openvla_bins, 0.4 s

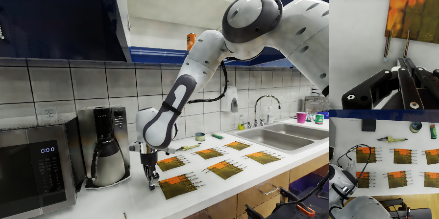R -57 339 584, 7 99 11, 48 6 -88, 6. Camera 424, -5 -99 -13

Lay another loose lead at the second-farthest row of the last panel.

128 127 128 129 127 128 1
